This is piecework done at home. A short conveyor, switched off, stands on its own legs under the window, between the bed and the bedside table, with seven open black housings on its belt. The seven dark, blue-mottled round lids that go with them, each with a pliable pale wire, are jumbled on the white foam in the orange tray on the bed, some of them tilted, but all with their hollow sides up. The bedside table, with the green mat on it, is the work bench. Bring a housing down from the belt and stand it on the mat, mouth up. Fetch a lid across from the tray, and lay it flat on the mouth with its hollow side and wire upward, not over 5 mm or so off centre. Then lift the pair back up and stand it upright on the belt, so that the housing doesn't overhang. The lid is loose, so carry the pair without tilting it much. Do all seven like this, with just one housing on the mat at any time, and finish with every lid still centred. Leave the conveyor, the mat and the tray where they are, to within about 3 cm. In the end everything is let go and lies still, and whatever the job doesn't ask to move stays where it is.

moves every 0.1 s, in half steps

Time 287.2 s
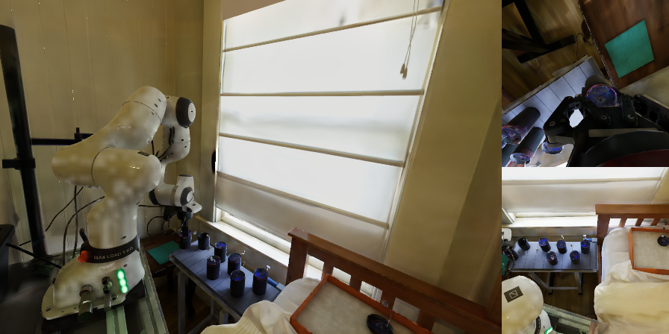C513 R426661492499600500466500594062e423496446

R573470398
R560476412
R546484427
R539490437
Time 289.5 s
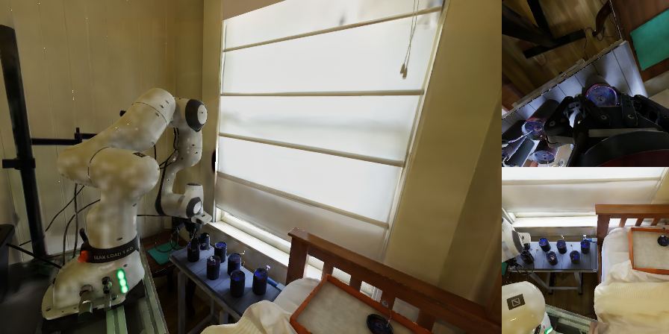C513 R441666476500600500465500594062e434498445

R494496494
R492496496
R493496498
R493496498
R495496497
R495496497
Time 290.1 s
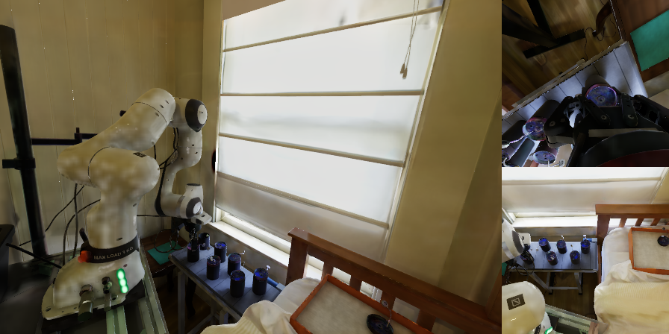C513 R441666476500600500465500593062e434498445

R495496497
R496496499
R498496501
R501496502
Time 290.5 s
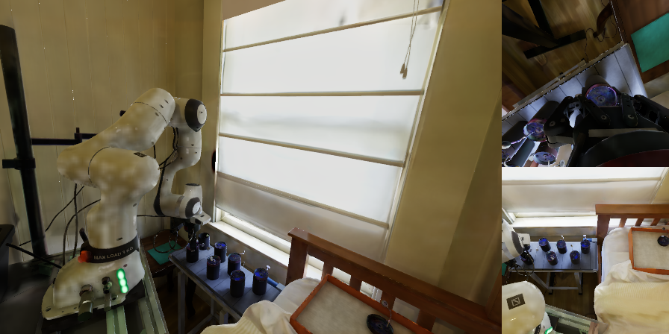C513 R440666475500600500464500593062e434498445

R501496504
R501496504
hold
hold
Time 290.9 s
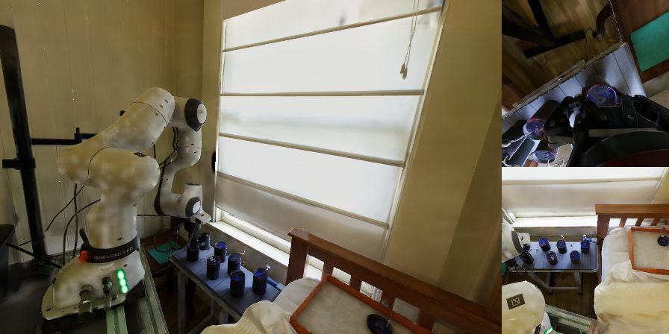C513 R440665476500600500464499593062e434497444

hold
hold
hold
hold
hold
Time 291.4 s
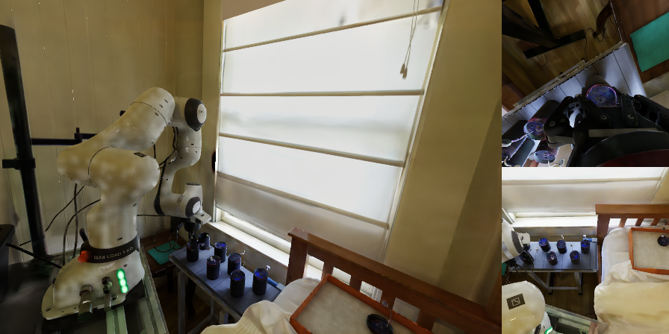C513 R440665475500600500464500593062e434497444

R500500500500500500527
R501500502500500500527
R501500502500500500527
R500502500500500500519
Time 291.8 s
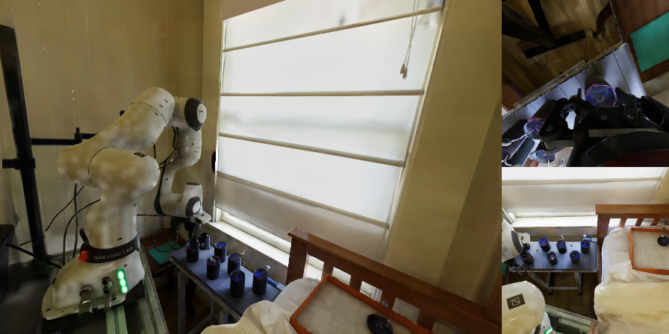C513 R440665476500600500464500593082e434497444

R499488496500500500511
R500474492
R500456492
R500440492
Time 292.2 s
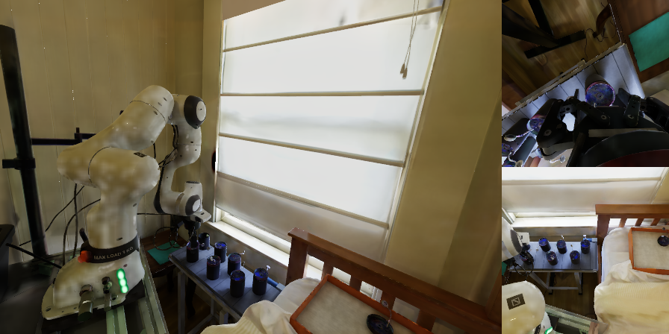C513 R440662475500600500464500593088e433494442

R498430494
R498426494
R501424504
R504422513
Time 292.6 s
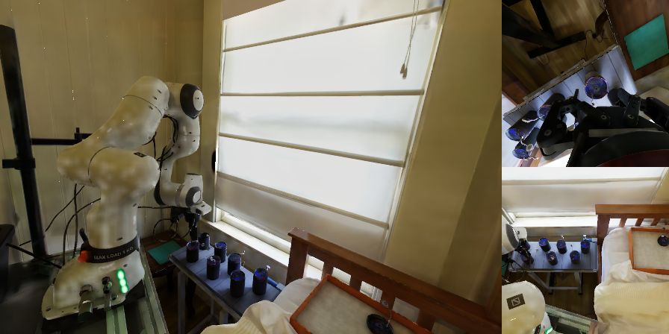C513 R440652476500600500464500593088e432486437

R511436541500476500500
R518450565500454500500
R527472586500432500500
R537492599500420500500
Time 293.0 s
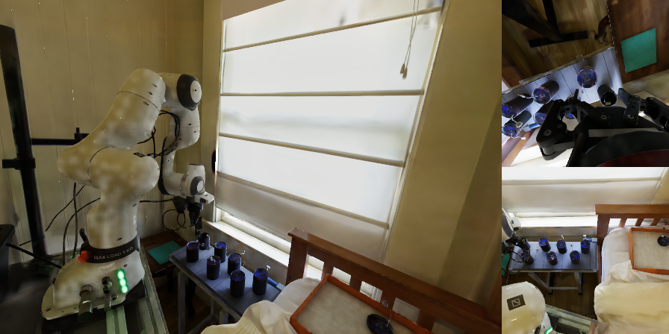C513 R442643484500600499445501584088e433480432

R542514602500416500500
R541530603501416502500
R531554587501424502500
R524570570501432502500
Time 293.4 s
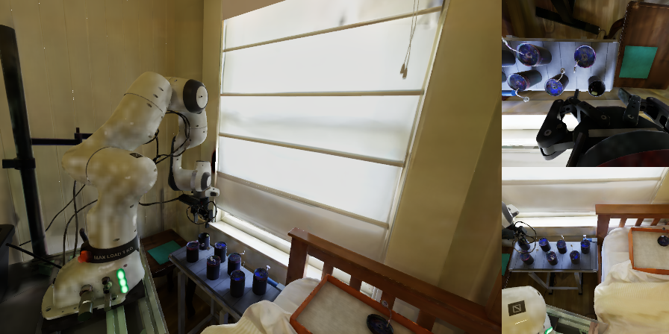C513 R447643496501600500418501557088e438484433

R516576550501452502500
R507572536501468502500
R504556526501480502500
R503538522501486502500
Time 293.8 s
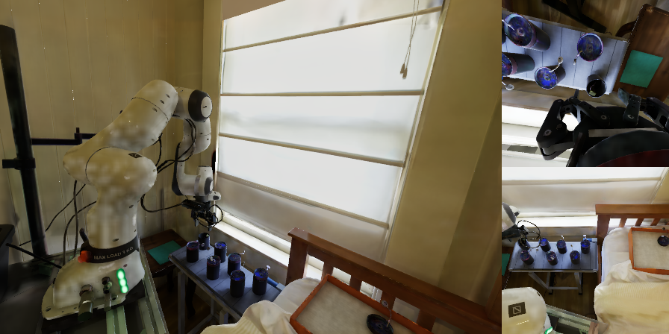C513 R448650499501600498410501544088e440490437

R505526522503490501500
R504520520503492501500
R505518515503492501500
R504520513503492501500
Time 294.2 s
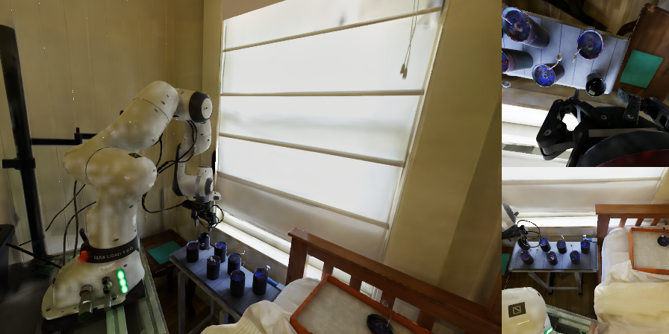C513 R448651500501600499409501542088e441491438

R504520511
R503516510
R500510508
R500502506
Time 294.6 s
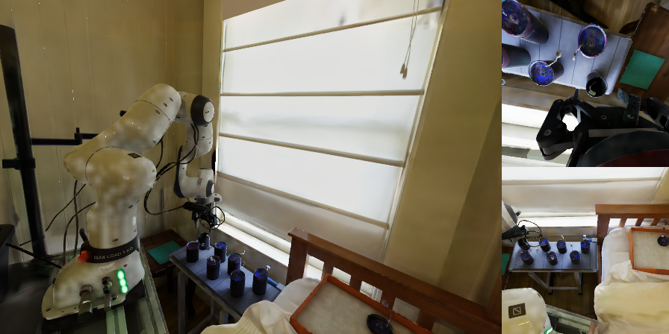C513 R449653501500600499409501540088e442493439

R499498503
R498496501
R498496501
R499496498
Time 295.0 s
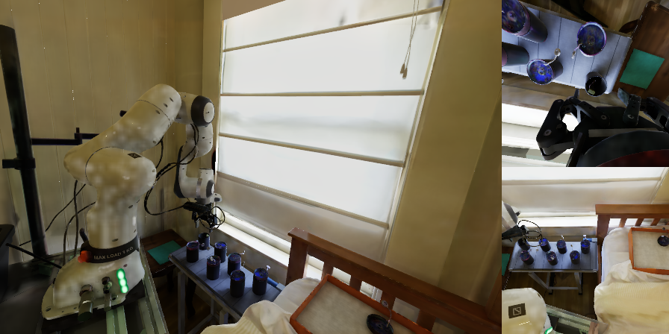C513 R448653502500600500408500540088e442494439

R499496496
R499498496
R499498496
R498498494
R498498494
R498498494
R501496496
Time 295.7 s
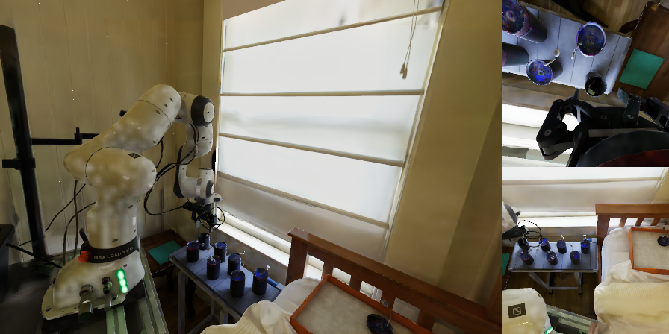C513 R448653502500600500408500540088e442494439

R501496497
R502496499
R502496499
R502496499
R502514499
R501534502
R501552502500502500494
R501570504500502500494
R502574508
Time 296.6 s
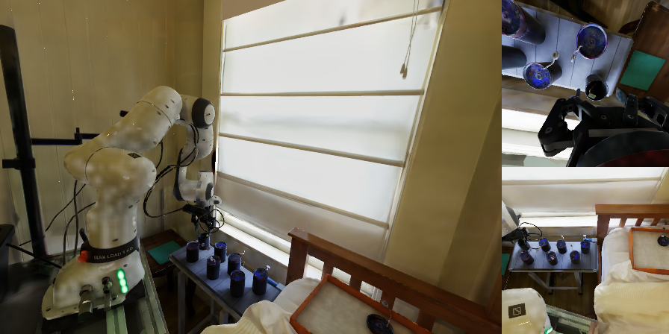C513 R448657500499600500409499541082e443496441

R504570513
R505558517
R506546519
R504534520
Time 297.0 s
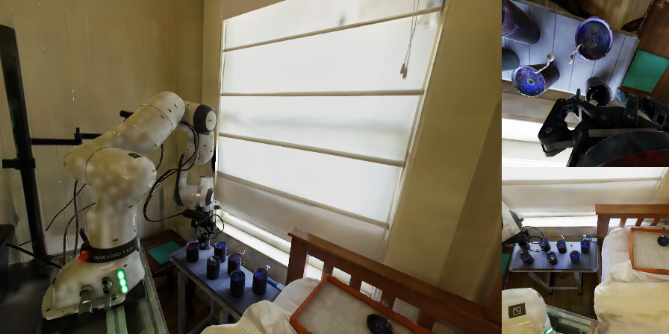C513 R448663500498600500409498541082e444501443

R504526520
R505522517
R505520515
R505520515
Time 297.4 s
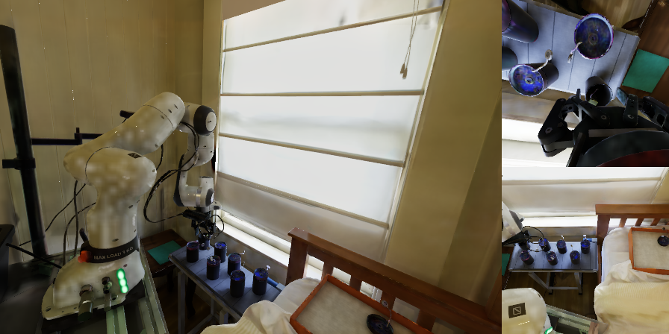C513 R448664500498600500409499541082e444502443

R504520513
R504520511499500496460
R500516508499500498460
R502510506499500498460
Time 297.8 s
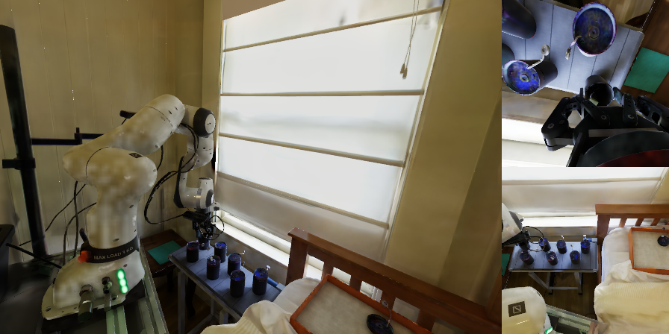C513 R448666502500600500408500540066e443504445

R501502502500502500460
R502498499500502500460
R502498499500502500460
R494480502500500500460
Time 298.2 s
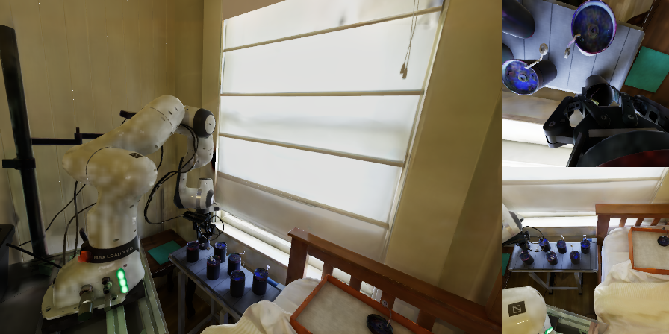C513 R448666502500600500409500541062e442504445

R489464504
R459450515
R430440524
R389444535
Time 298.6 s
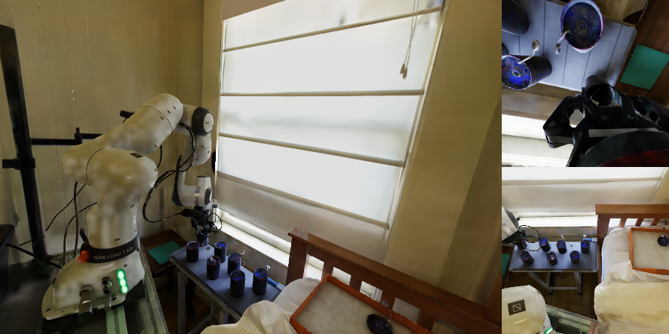C513 R443663506500600502409500540062e439503446

R361452539496502501490
R340464544494512502490
R331474549494520502490
R328488554494524502490
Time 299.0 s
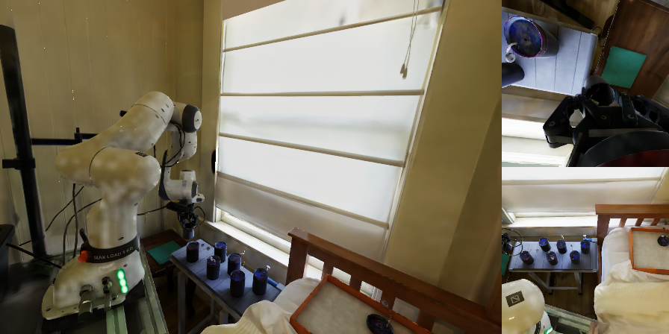C513 R420659515501600502411500545062e426502448

R329500558494528502490
R345538555494528502490
R360572554494528502490
R398606542494526502490
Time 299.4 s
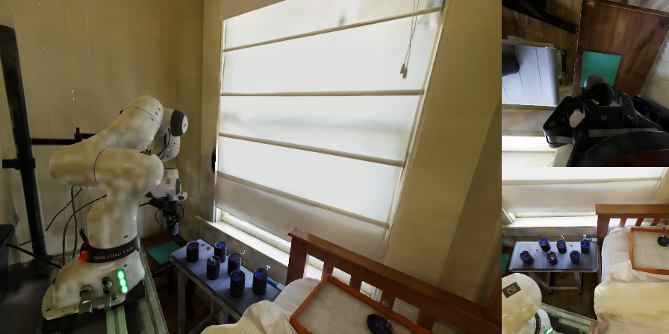C513 R394663523500600502417499556062e412509451

R431628534494524502490
R465628523496518501490
R487616519496512501490
R497594518496508501490
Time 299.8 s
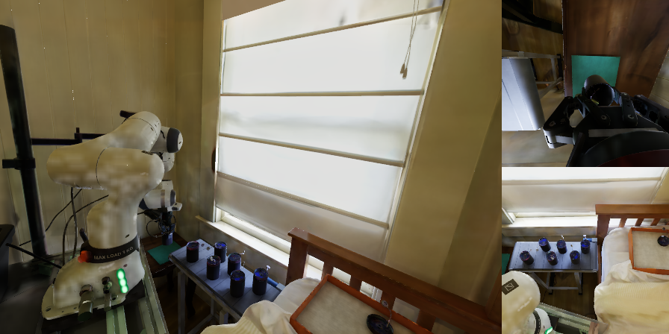C513 R387681524501600500421500561062e406526455

R499574517
R498554515
R495542512
R496532508
